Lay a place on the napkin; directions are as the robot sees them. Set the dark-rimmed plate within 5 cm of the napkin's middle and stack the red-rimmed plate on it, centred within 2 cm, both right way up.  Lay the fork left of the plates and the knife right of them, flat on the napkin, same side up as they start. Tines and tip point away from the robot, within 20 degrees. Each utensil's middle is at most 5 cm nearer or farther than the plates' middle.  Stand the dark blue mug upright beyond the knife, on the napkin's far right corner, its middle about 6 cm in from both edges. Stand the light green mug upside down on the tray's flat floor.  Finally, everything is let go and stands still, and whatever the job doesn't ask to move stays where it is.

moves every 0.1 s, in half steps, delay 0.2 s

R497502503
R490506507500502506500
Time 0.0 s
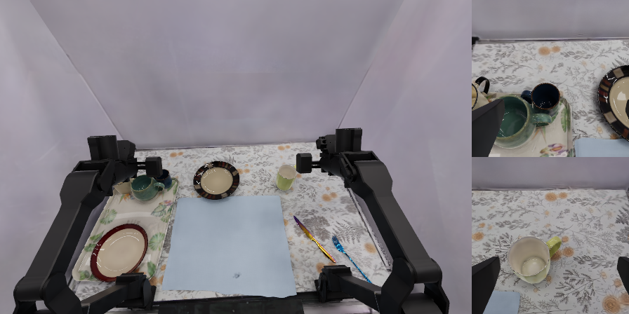C549 R567629360496567574600501504086 L415628355500564577600500501087

R480514513497504511500
R468524522497506517500
R458528528495506521500
R448536532493508525500
R438542533492510529500
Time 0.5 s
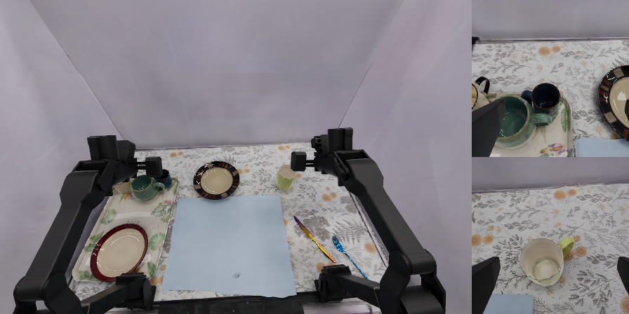C549 R562633363492568573600510502086 L415628355500564577600500501086

R425550531490510534500
R418554530489512535500
R413562524486514535500
R407566518483514535500
R403568511483514535500
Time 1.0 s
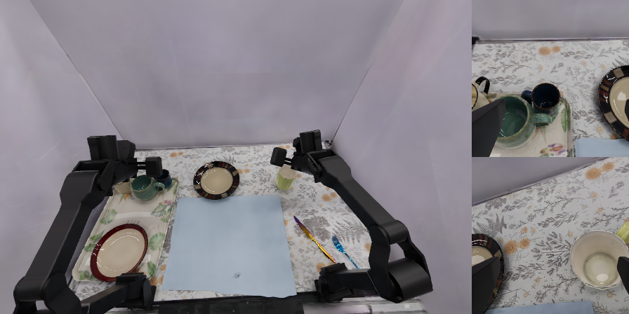C549 R544645370481570568593535490086 L415628355500564577600500501086

R402570504480516535500
R401572496479516533500
R404574488478516532500
R409574481479516530500
R415568476479516528500
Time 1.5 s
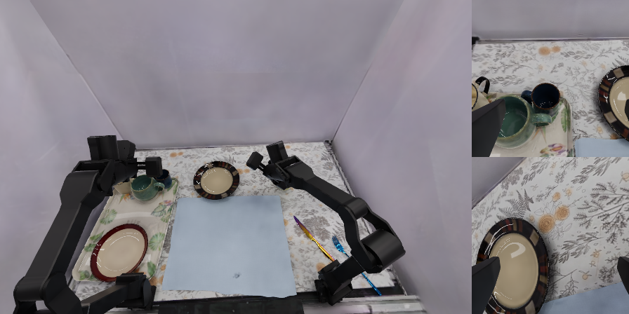C549 R523662372470574561579555472086 L415628355500564577600500501086

R422564472479514525500
R432560471481514521500
R440554471482512519500
R449546474485510516500
R460536477487508512500
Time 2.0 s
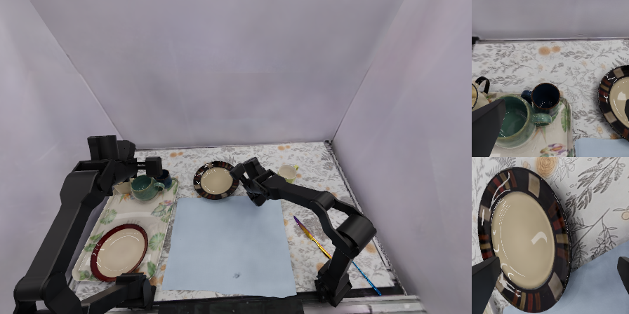C549 R501681364460576551559564451086 L415628355500564577600500501086

R472526482491506508500
R485514490494504505500
R494506497
hold
hold
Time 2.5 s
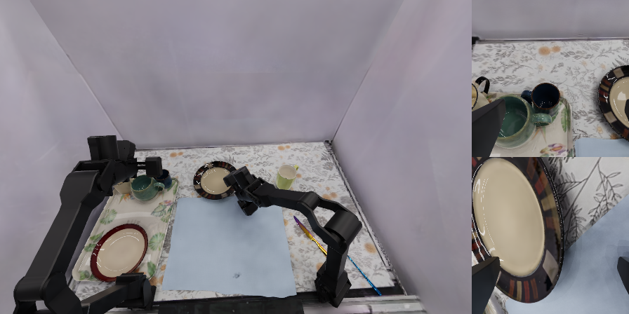C549 R493688360457577548551564442086 L415628355500564577600500501086

hold
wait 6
R496506504500500500460
R494510508501500499460
R490516512500500500460
R488518514500500500476
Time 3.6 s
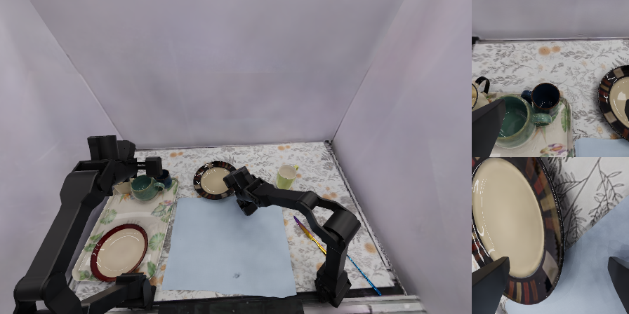C549 R492689360457577547550564442061 L415628355500564577600500501086

R487520515
R487520515
R488518514
R490518512
R493514510
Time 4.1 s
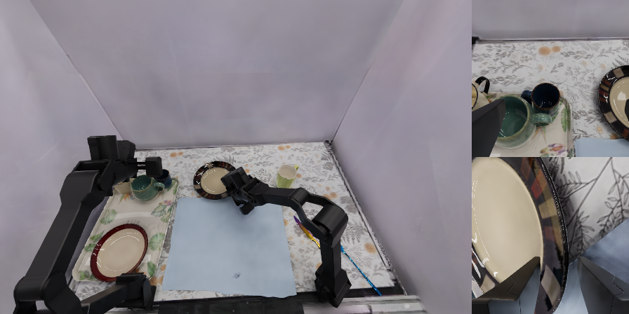C549 R490694363458577547550564442027 L415628355500564577600500501086

R493510507
R497504503501500501473
R499498501501500501473
R501500501500500500487
R501502499499500499489
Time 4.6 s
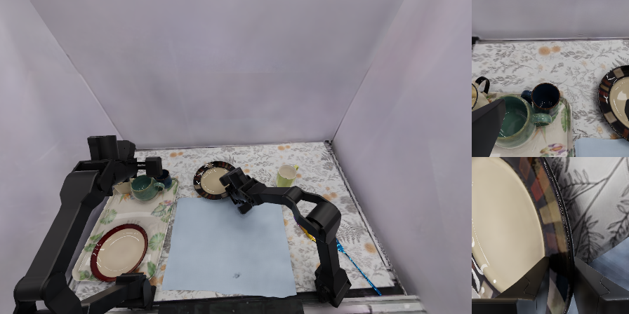C549 R488696365457576548550565442012 L415628355500564577600500501086

R501502499500502500489
R501504499500500500489
R499494499507500504490
R499484501512500510490
R497478503516500515490
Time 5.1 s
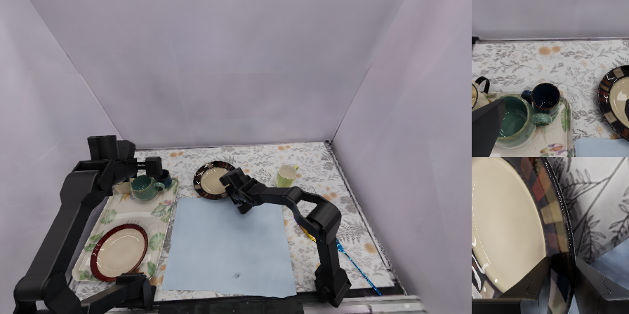C549 R488696365456576549549565443011 L415628355500564577600500501086

R497470506521500519490
R494468505521500519491
R494468505522500518493
R493468507519500518494
R494468508518500516495
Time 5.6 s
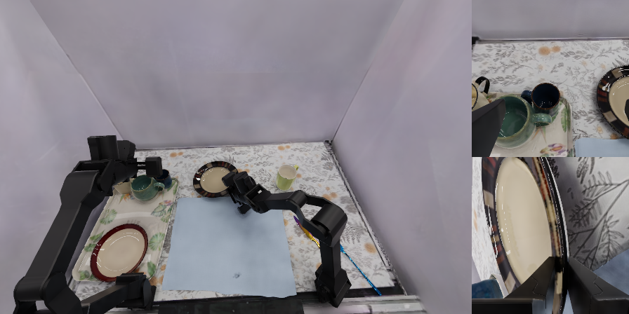C549 R487691366448562559540579453005 L415628355500564577600500501086

R494464508516500515500
R494462505516500515500
R494462505514500512496
R496460504510500510496
R498462504507502507495
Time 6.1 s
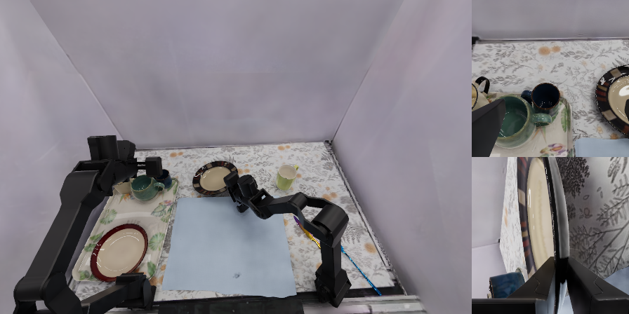C549 R486686367442549566532587463005 L415628355500564577600500501086

R497466503505500506495
R497474503506500503495
R497484503
R496486504
R496486504
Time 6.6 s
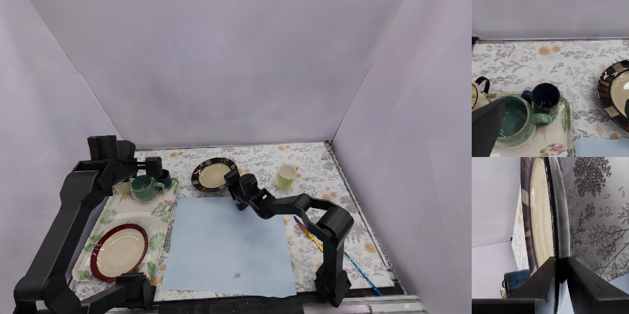C549 R486681367441545567529589466005 L415628355500564577600500501086

R497486503
R497486503
R498488504
R500494503
hold
hold
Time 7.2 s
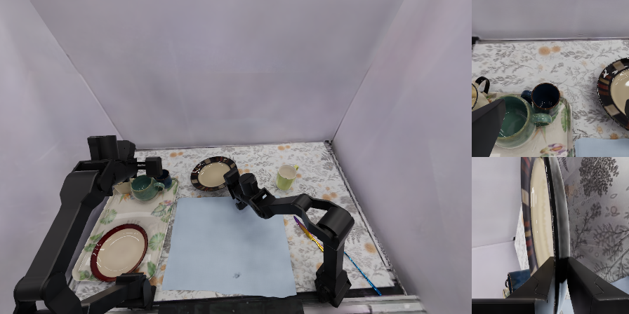C549 R486680368440543568529590467005 L415628355500564577600500501086

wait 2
R500496494
R501490475500496500495
R502482449499492499495
R506476424499488499495
R510472406496486498495
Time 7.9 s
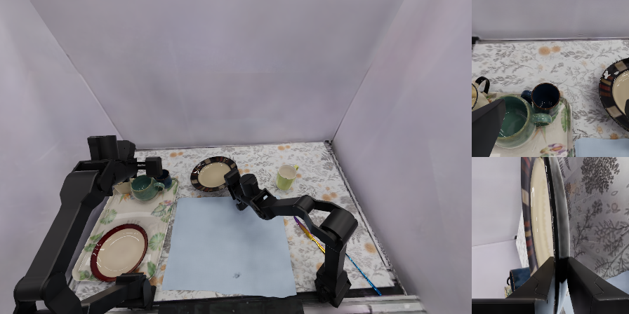C549 R486678366440543568528590468005 L415628355500564577600500501086

R518476390497484497495
R527482382497482497495
R536492377497482497495
R543502376497482497495
R547514383497482497495
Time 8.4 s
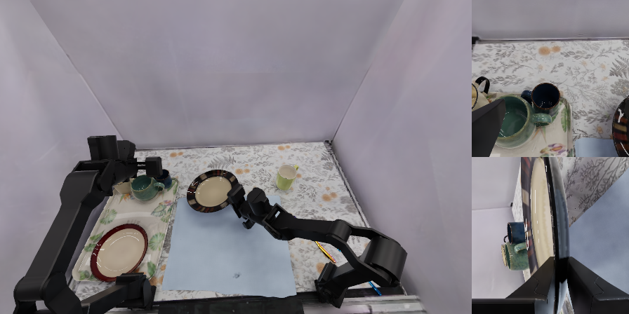C549 R490671339432545557534589471005 L415628355500564577600500501086

R549524394497480494495
R546532408497482494495
R542536422497486497495
R535534438499488499495
R526526457499490499495
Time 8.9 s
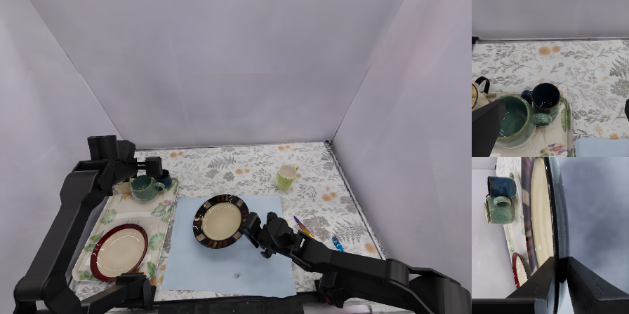C549 R501675312425548545541587475005 L415628355500564577600500501086

R515518475499494499495
R507508490
R501502499
hold
hold
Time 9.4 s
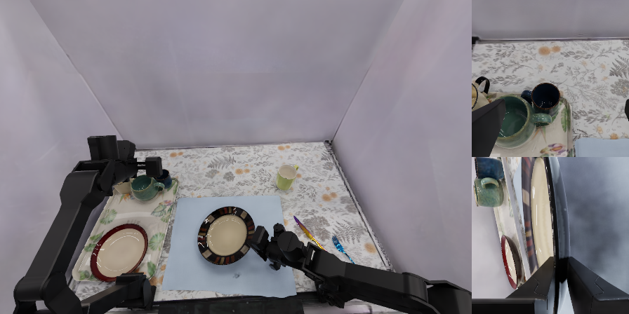C549 R506679305423549541543587477005 L415628355500564577600500501086

hold
R500508500
R500514500
R500520497
R499520499
R503526500497500494495
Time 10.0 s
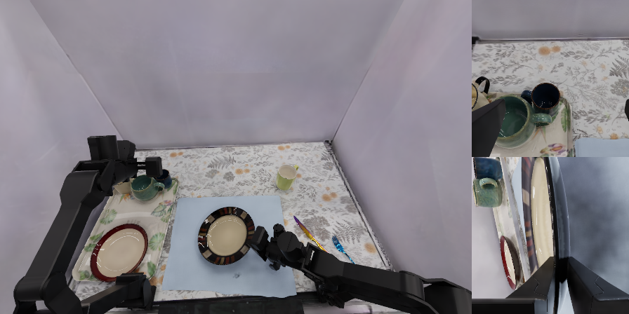C549 R505681305423549541543587477005 L415628355500564577600500501086

R503526500496500490495
R506526497493500487495
R507526496492500483495
R509528495489500480495
R510528496488500478496
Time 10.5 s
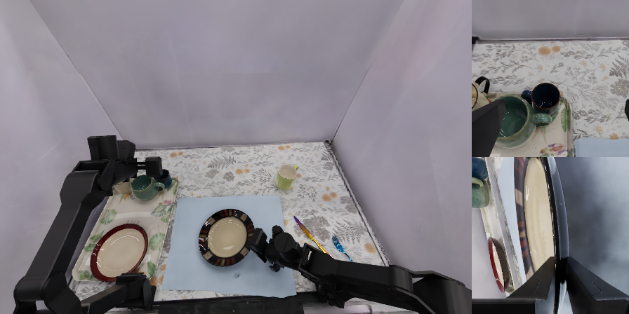C549 R506686304425553539547585475005 L415628355500564577600500501086

R509530495488500478496
R507528496488500478496
R509528495488500478495
R510526496489500480495
R507520496493500487518
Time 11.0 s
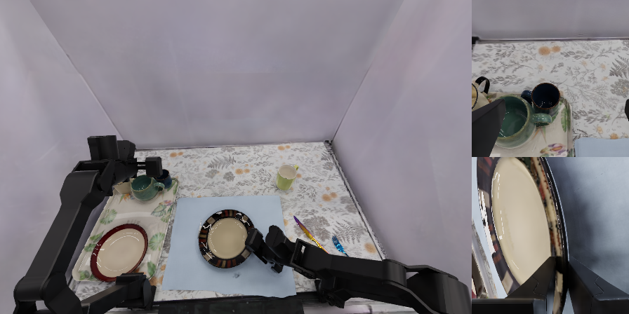C549 R507691303435569533561573468006 L415628355500564577600500501086

R504512496497500494517
R506510497499500496515
R504506499
R504506499
R504506499
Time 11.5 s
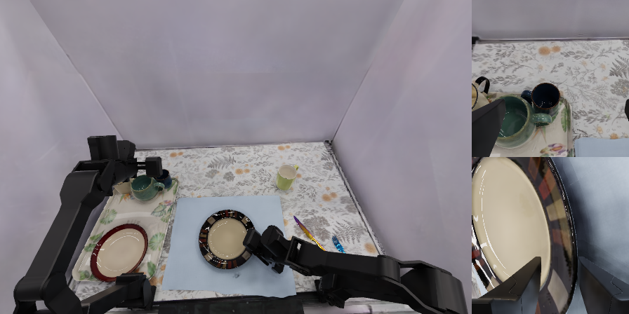C549 R508694303440574531565567465025 L415628355500564577600500501086

R503504497
hold
R506494497
R510488496
R514484492
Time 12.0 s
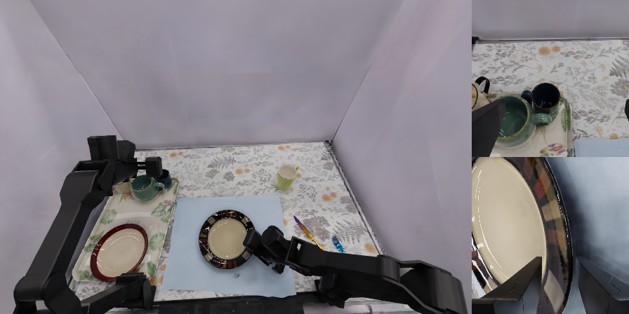C549 R509694303441575531566567465024 L415628355500564577600500501086

R516480491
R514478492500500500516
R513476493500500500516
R507474496500500500508
R503472497
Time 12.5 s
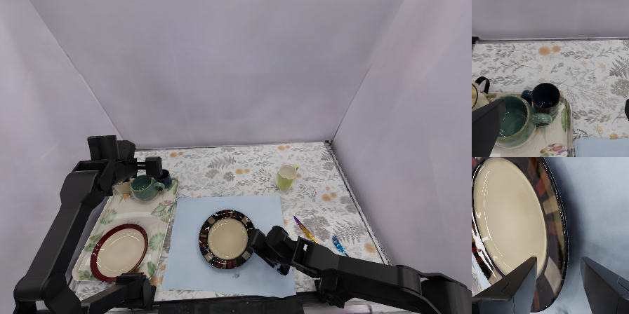C549 R512689301441575531566566465037 L415628355500564577600500501086

R501474499
R501478501
R501490499
R500494500
hold
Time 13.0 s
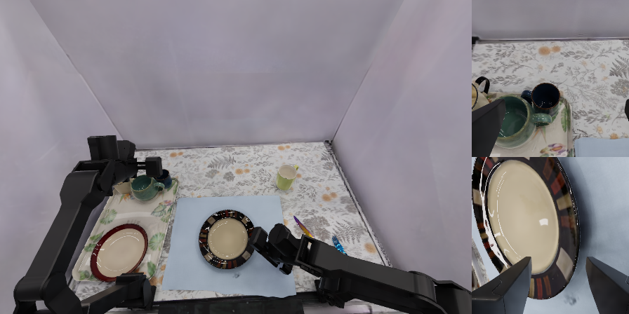C549 R513684301441575531566566465039 L415628355500564577600500501086

hold
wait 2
R499498501
R498496510504498499500
R499490523509496495500
R500486533513496491500
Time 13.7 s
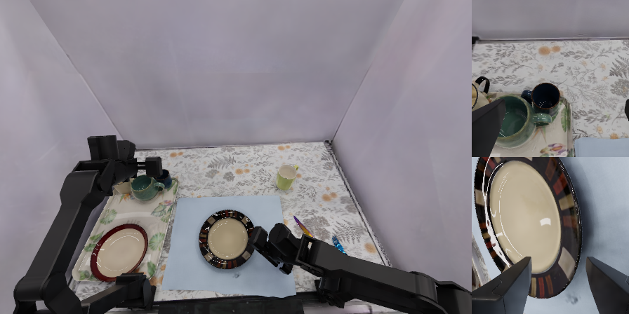C549 R513683301441575531566567465039 L415628355500564577600500501086

R500480544517494489500
R502480552520492487500
R506476562523492484500
R507476570523492481500
R511476577523490478500
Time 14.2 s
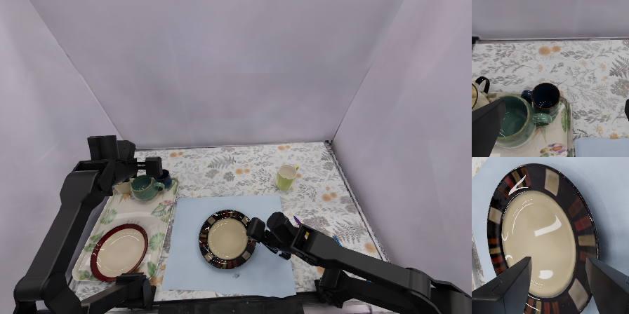C549 R513678311446575538573565478039 L415628355500564577600500501086

R518474584525490474500
R525474589524490473500
R529476590524488473500
R536478592524488470500
R542482592522488468500
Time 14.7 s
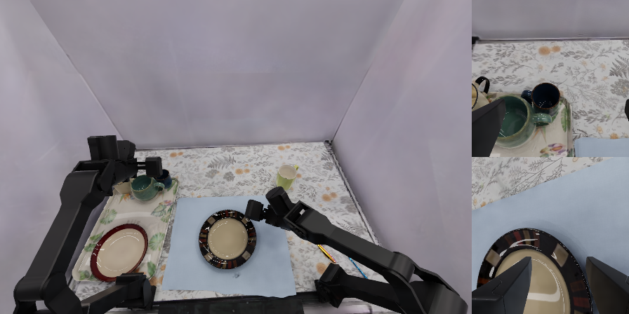C549 R517672332457576549586551497039 L415628355500564577600500501086

R549482591520488468500
R554486587517488468500
R555488583514488468500
R557492576511490471500
R557492567511492474500
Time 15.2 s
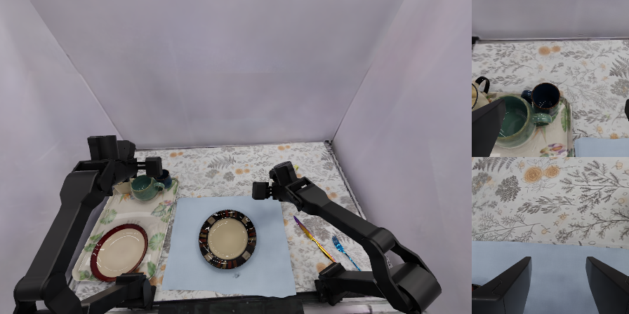C549 R528667354471576558596526514039 L415628355500564577600500501086

R555494559508492476500
R548496548506492478500
R540498540505494482500
R532502528502496487500
R519502515500498492500
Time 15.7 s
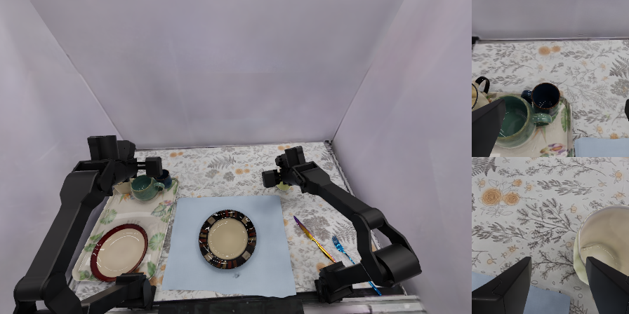C549 R540665369481577561597506522039 L415628355500564577600500501086

R508502506
hold
hold
hold
hold
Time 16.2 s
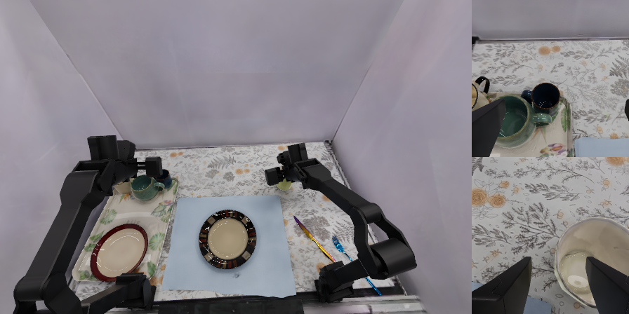C549 R544665372485577562597500524039 L415628355500564577600500501086

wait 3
L503514494496500501500
L509550478484498501500
L516598450467498503500
L520636419453498508500
L517658392444498514500
L509664369440498520500
L494654353438500528500
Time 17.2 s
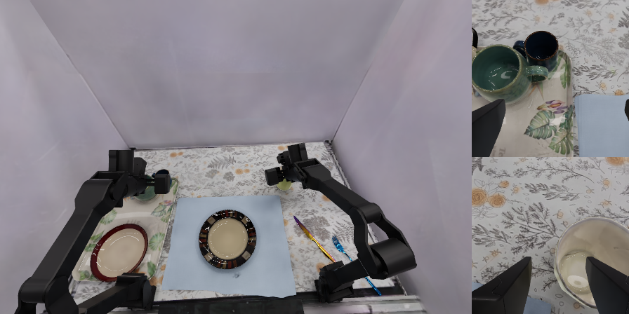C549 R544665372485577562597500524039 L419648342496581559600504501086

L480636346442502532500
L467610356451504535500
L462584374458506534500
L465554404469506529500
L475530441481504518500
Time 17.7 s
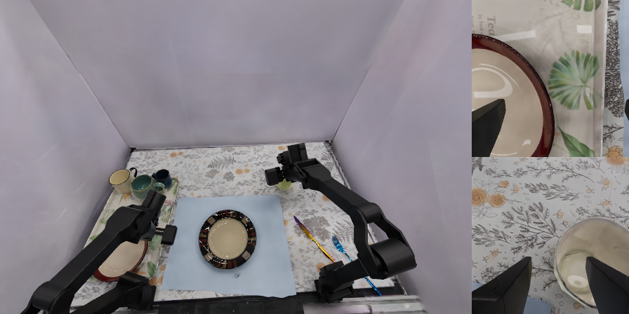C549 R544666372485577562597500524039 L415681307473595516596528492086

L490512477493502507500
L497502497
L500500500
hold
hold
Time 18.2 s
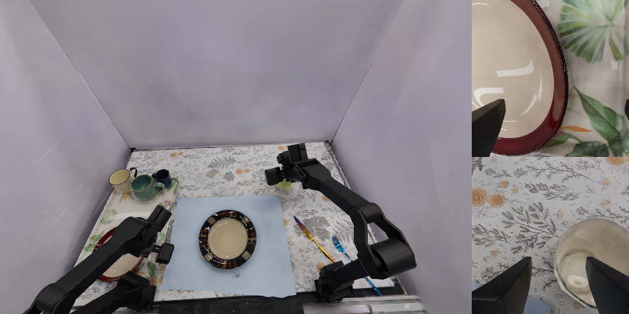C549 R544666372485577562597500524039 L411686297463593505592537486086

hold
L496508501500500500460
L493514501500500500460
L489520500500500500460
L487522501500500500475
L489524502
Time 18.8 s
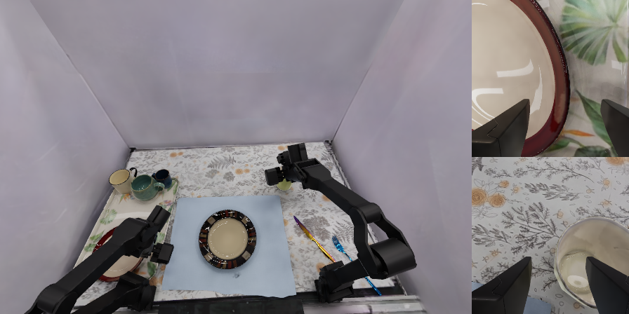C549 R544666372485577562597500524039 L410688297464593506592537487040

L490524501
L492524500
L491522503
L493516501
L496510501
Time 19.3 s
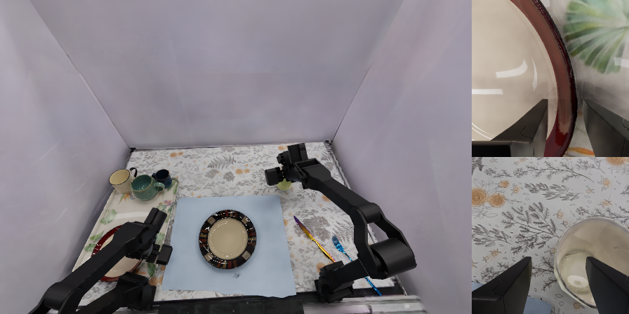C549 R544666372485577562597500524039 L408693297464593506592537487025

L497504500500500500475
L499504499500500500475
L501502499500500500487
L503502497499500499488
L503504497499500499488
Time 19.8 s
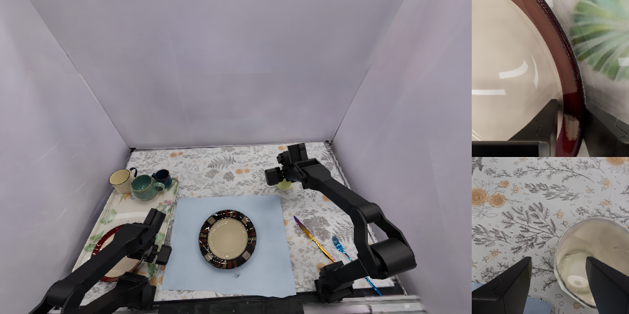C549 R544666372485577562597500524039 L406695298462592507591538486012

L502502496499500499488
L500494497
L499484499
L499476501
L496472501
L496470501
L494470500
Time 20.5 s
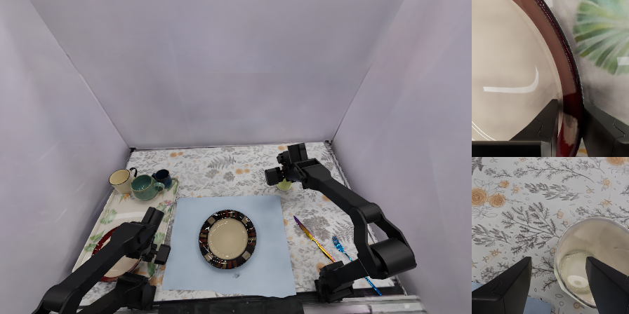C549 R544666372485577562597500524039 L406692298463593506592537486011

L494468503
L494468503
L491470503
L491470503
L490470504
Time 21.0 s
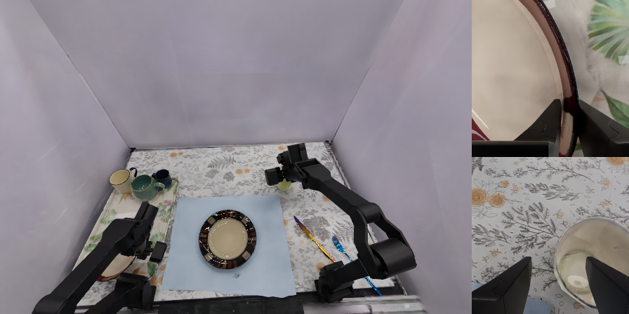C549 R544666372485577562597500524039 L405685298463593506592537486008

L489470502
L489472502
L491470503
L496470501
L499470501
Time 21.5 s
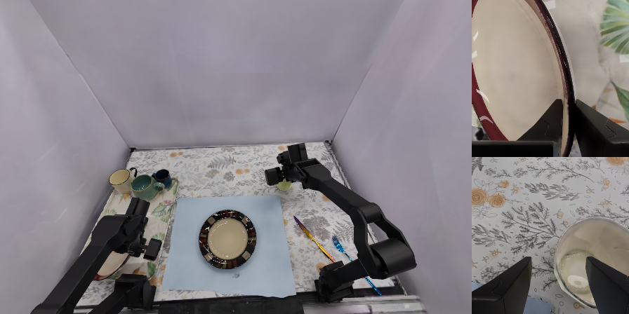C549 R544666372485577562597500524039 L402678298464593505592536486005

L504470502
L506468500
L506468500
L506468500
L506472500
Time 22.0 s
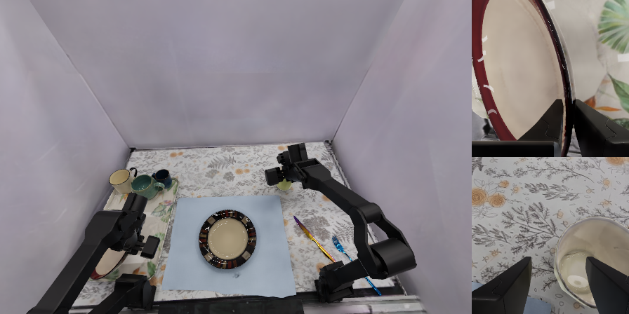C549 R544666372485577562597500524039 L404671298465593505592536486005

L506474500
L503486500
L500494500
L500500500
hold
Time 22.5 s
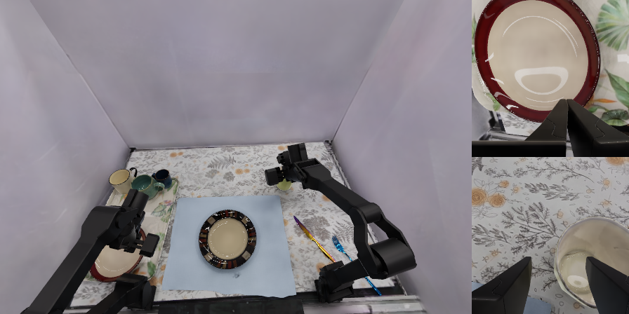C549 R544666372485577562597500524039 L405666298464593506592536486000

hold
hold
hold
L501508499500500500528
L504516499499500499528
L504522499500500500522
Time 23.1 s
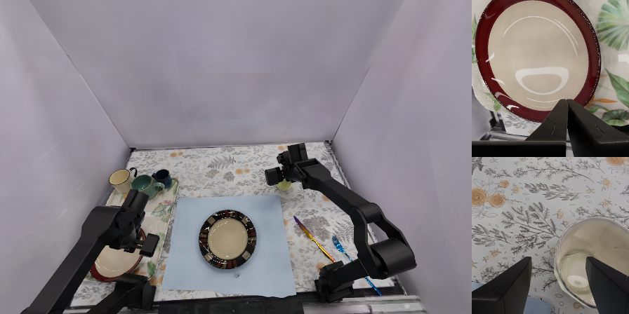C549 R544666372485577562597500524039 L405666298464593506592537486003

L506524500
L507528499
L507526499
L507526499
L506524500
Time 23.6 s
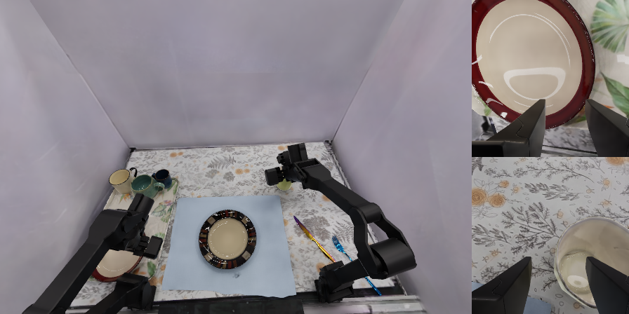C549 R544666372485577562597500524039 L406671298464593506592536486028

L503516500
L503514500
L504516499
L504518499
L504516499
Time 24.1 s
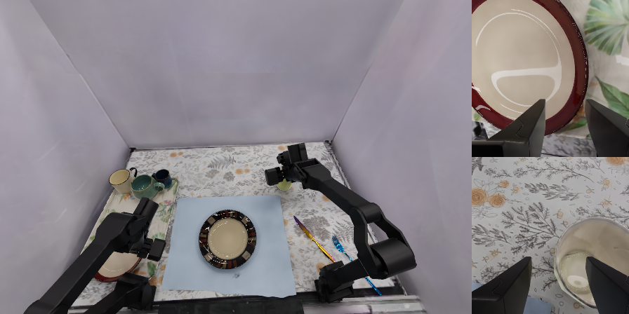C549 R544666372485577562597500524039 L407677297464593506592537486028

L504514502
L503514500
L503512500
L503508500
L503506500
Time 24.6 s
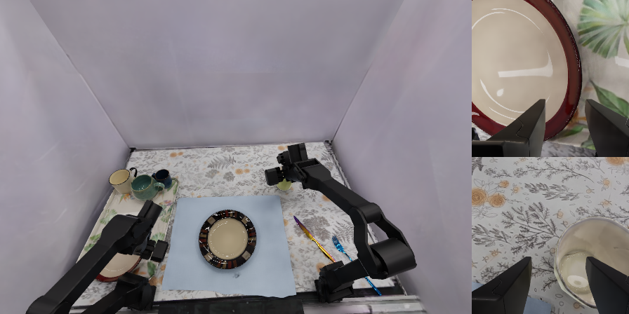C549 R544666372485577562597500524039 L408680297464593506592537486028

L503508500
L501510499
L503510500
L503508500
L503508500
